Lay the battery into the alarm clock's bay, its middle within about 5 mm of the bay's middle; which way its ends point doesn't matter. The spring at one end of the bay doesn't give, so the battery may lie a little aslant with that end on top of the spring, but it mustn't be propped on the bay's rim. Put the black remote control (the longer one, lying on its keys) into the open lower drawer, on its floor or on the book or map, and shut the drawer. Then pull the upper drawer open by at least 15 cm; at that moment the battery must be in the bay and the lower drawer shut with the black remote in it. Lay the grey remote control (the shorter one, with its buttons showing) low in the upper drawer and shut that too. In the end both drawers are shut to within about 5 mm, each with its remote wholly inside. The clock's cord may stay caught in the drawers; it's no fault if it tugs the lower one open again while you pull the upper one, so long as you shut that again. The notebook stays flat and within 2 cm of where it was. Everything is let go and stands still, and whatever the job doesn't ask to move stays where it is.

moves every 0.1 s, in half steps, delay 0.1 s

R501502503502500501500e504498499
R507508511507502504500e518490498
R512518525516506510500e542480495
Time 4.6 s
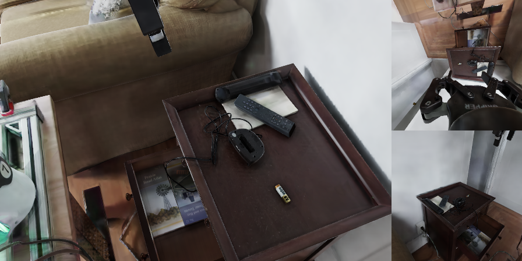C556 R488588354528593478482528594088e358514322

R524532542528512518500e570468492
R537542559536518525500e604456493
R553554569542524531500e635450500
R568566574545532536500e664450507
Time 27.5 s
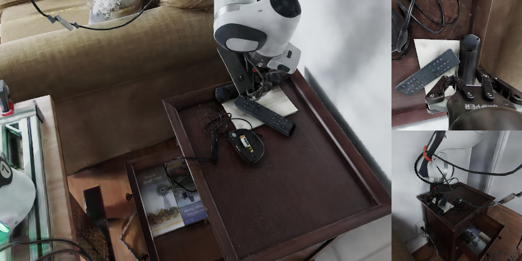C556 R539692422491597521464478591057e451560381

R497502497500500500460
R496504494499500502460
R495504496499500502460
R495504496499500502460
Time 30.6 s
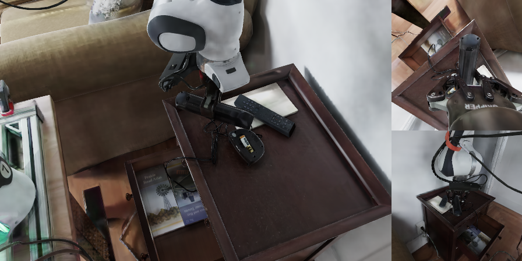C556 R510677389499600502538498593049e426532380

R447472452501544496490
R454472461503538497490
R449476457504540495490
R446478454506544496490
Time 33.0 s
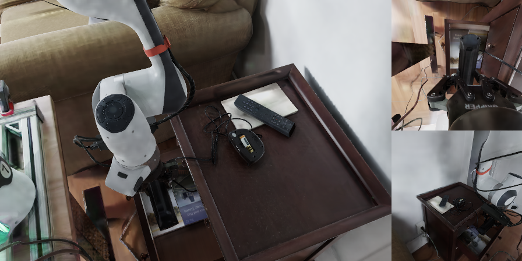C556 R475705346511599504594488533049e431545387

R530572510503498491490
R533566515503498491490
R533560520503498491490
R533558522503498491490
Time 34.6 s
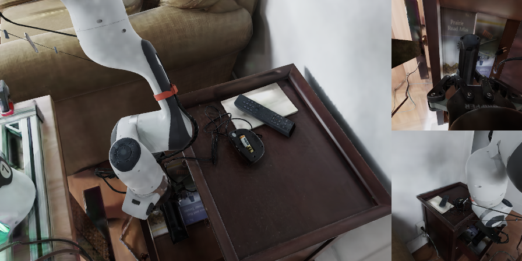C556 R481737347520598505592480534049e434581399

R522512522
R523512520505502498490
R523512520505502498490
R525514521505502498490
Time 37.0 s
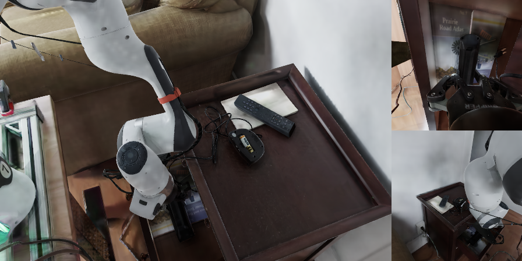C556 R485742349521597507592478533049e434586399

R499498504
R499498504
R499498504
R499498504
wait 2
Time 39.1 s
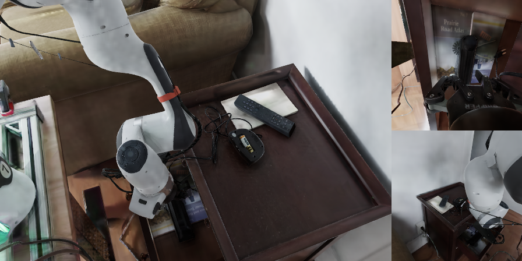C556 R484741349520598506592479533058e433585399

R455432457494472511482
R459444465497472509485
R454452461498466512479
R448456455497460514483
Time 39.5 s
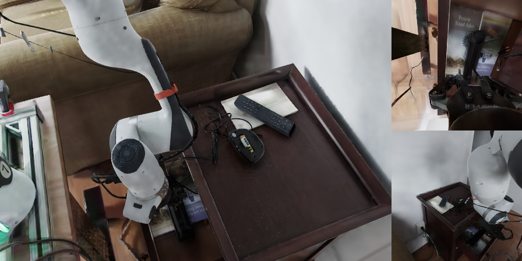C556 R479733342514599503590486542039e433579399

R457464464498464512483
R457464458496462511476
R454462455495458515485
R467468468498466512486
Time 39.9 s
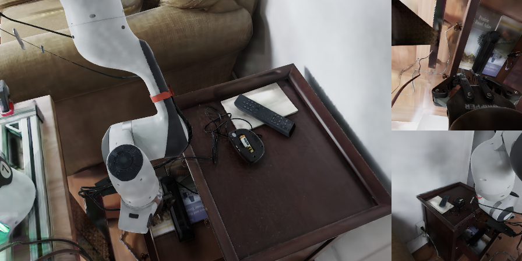C556 R471728333505600501582495557017e433576399

R469474466499464515488
R472480463500460519492
R477486456500456525494
R481494451499454529500
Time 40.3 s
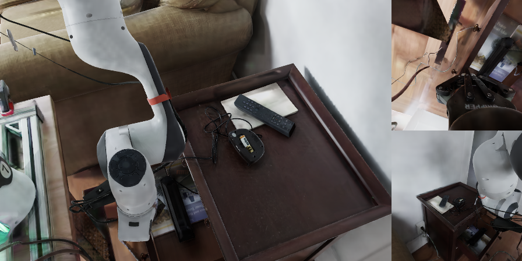C556 R465725326495600499571505570000e433576399

R486504447498456531500
R488514441500456532500
R493524440500456532500
R496530437499456534500
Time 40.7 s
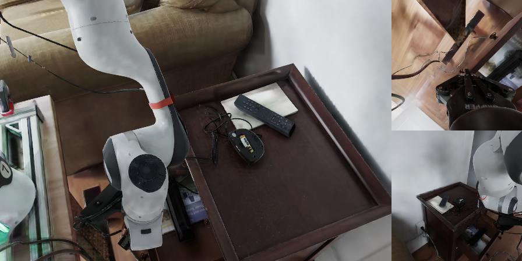C556 R460723320478597494553517583000e435578398

R498556444499462527500
R499580453499470523500
R522582474503472503500
R543576491508470490500
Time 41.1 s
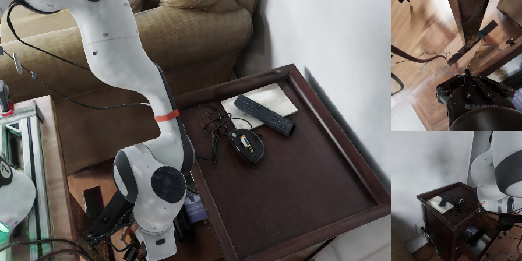C556 R459728313466594489537523590000e439586396

R568556506515468475500e520534486
R588536515518466466500e522510486
R596522522519466462500
R607516528521466458500
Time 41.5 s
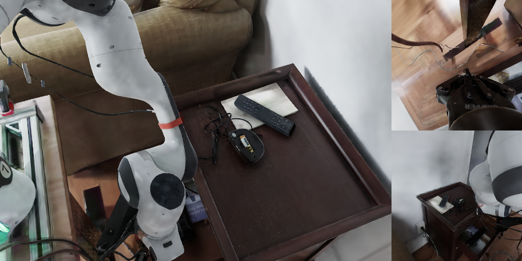C556 R464735314475596491524515596000e440591395

R611510534519464456500
R614506537517462455500e510496495
R609504535514460454500e503500497
R604502535511458455500
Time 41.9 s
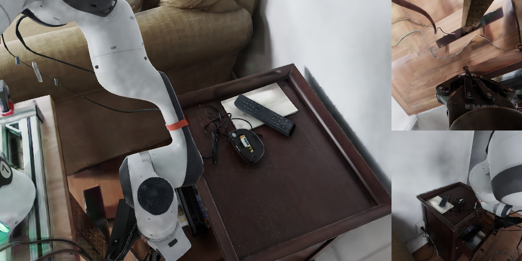C556 R475736317493600497510504599000e441591395

R598502534511456455500
R596500535509454456500
R594500534509452456500e487522506
R594498534507450456500e487526506
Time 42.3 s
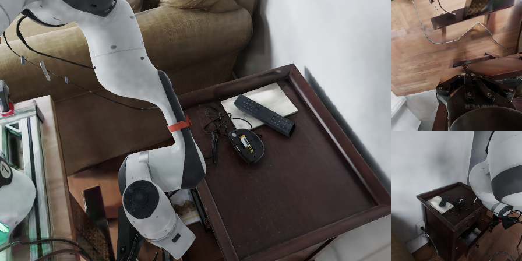C556 R484736320512599503491498600000e441591395

R576500526505462466500
R574500523504470470500
R571500522505474472500
R573500523505476472500e514510490
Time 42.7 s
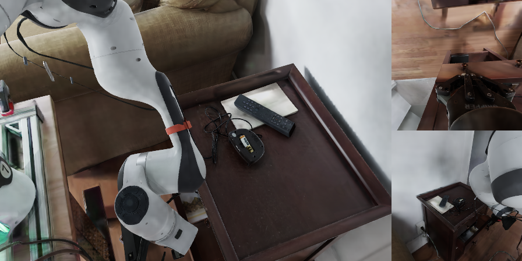C556 R491736323523597508476498597000e440592395

R567500521505478474500e520504486
R565500520503484478500
R563500519505490479500
R561500519505492480500e533488477
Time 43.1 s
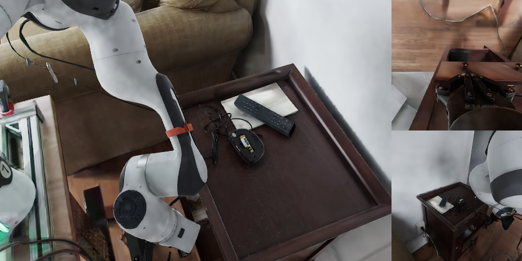C556 R495736324529595510469499595000e442593394

R559498520505494480500e536484476
R557498519505496480500
R553496518504496482500
R545496515503496484500
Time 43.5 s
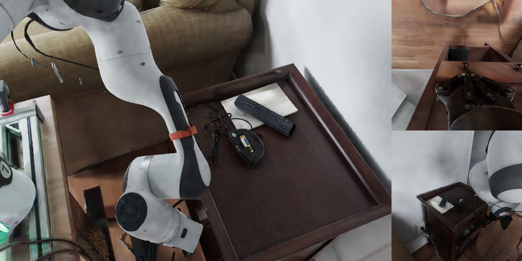C556 R498736325532594512468499595000e444592392

R540496514503496486500e523486482
R536496512500496487500e520486486
R536496512500496487500
R536496512500496487500
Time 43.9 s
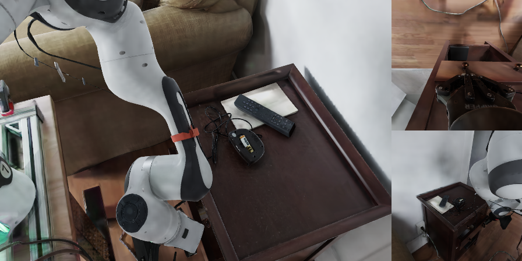C556 R499736325533593513467498595000e446591391

R532496511499496489500
R523496508500498494500
R511496504
R508496503
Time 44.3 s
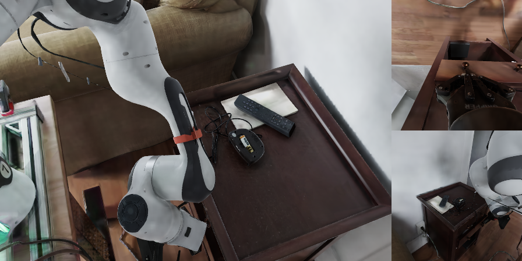C556 R502736326537592514466499594000e447590390

R508496503
R508496503
R508496503
R508496503
R508496503
R508496503
R508496503
R508496503
R508496503
R490484492501500496516
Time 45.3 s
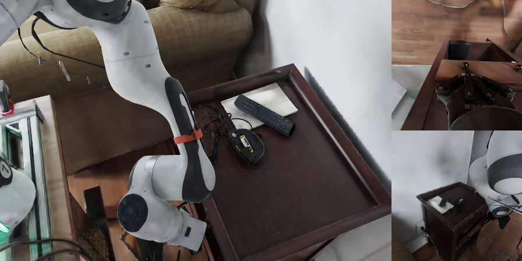C556 R502736326537592514466499594000e448590390

R470472481501500496516
R458458473501500496531
R444446466503498497522
R459440478503498497538e500448500
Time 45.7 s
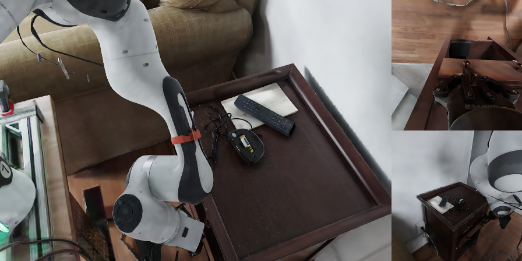C556 R502733325540591513467501594019e448587390

R480436491503498497531e498442499
R502440511504498499522
R513444523506498500513
R512454527503498503500
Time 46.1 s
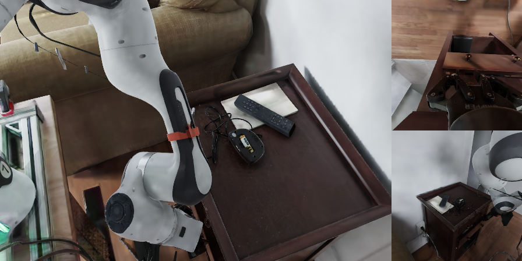C556 R505724324545588514467501594052e448580389

R504462527501498509500
R486480516498498512500
R475492511498498512500
R476498509501498509500
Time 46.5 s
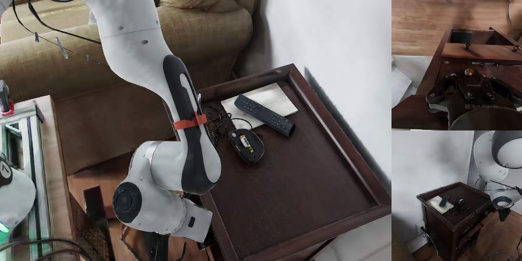C556 R510718327546588514467502594054e448574388

R476502509501498509500
R476502509501498509500
R476502509501498509500
R477502507501498509500
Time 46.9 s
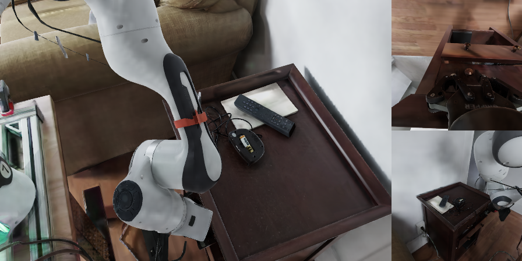C556 R510718327545588514467502594054e448574388

R478502503502498507500
R482504498
R486504493
R492504491
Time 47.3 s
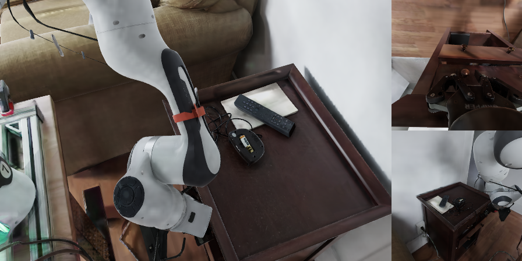C556 R508718329542589515466500594054e446573390

R498504493
R502504494
R503504497
R503506497
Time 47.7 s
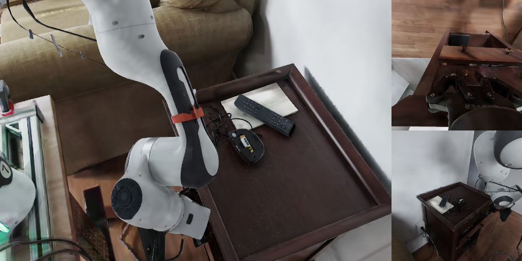C556 R507718329542589516466500594054e446573390

R501506496
R501506496
R501506496
R503504497
R503504499
R504502501
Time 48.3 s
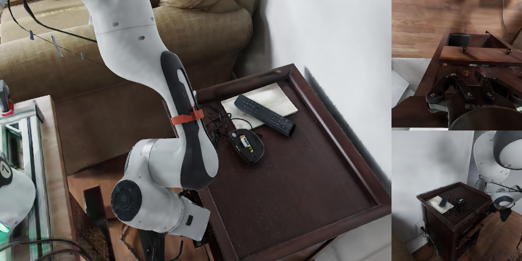C556 R507718328542589516466499594054e446574390

R504502501
hold
hold
hold
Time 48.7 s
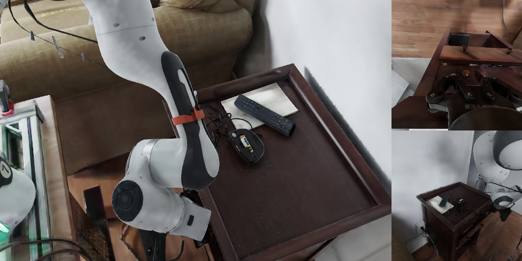C556 R507718328542589516466499594054e446574390

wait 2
R497500501500500500460
R497500501500500500460
R497500501500500500460
R497500501500500500460
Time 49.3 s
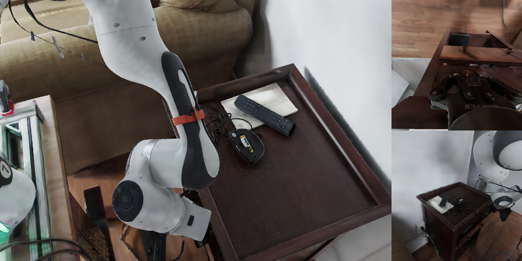C556 R507718328542589516466499594035e446574390

R497500501500500500469
R499500504500500500473
R499500504500500500473
R499500504500500500473
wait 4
R486502497
R473502493
R454502486498500506490
R435502480497500509490
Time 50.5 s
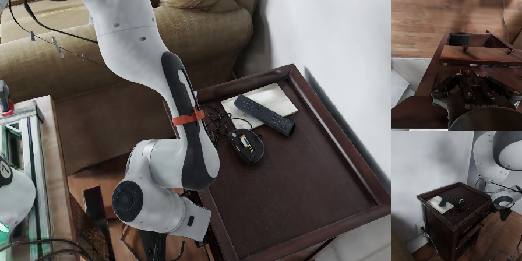C556 R507718328542589516466500594027e446574390

R418502474495500513490
R407500468494500517490
R394500464490500522490
R386500461490500524490
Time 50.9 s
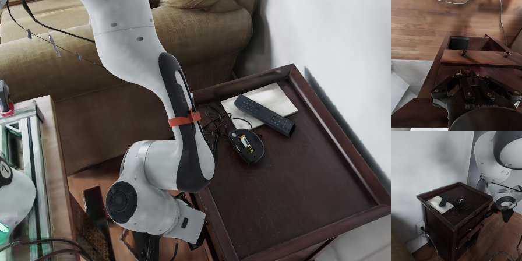C556 R502718326539591515466499594027e446573390

R375500457488500528490
R367500455487502532490
R368500453487502532490
R378500456486502529490
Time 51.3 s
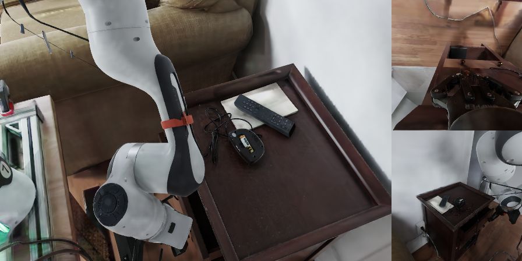C556 R490718322530595513465499594027e446572390

R395498462487502525490
R421498471490502518490
R434498476490502516490
R440498477491502514490
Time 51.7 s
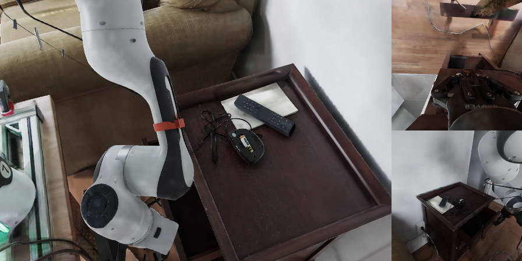C556 R479718318521597510465498594027e445571390

R442498478491502514490
R444498479491504514490
R448498480491504514490
R450498481491504514490
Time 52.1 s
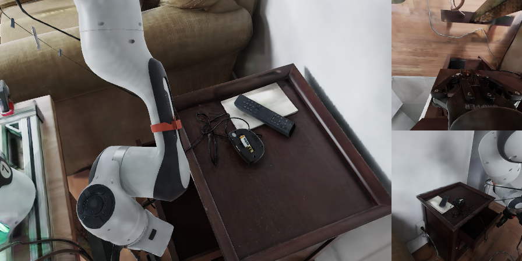C556 R474718316517598508465498594027e445571390

R451498481492504512490e485504512
R451498481492504512490e485506512
R455498483492502510490
R461498485492502510490
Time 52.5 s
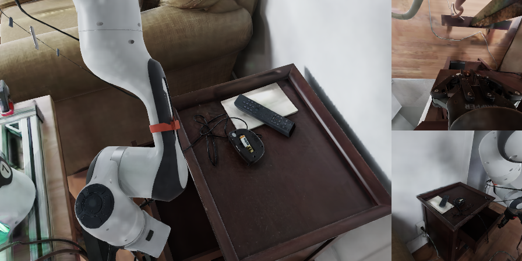C556 R471718315515599507465498594027e445570390

R467498486493502508490
R470498488494502506490
R472498488494502506490
R472498488494502506490
